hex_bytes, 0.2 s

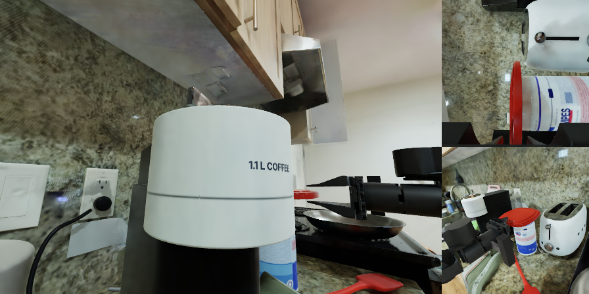R 206 25 409, -77 -1 63, -1 100 0, 31. Camera 243, 0 -19 98, 100 -2 0

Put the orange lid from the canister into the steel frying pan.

8017FB802800800800FE7
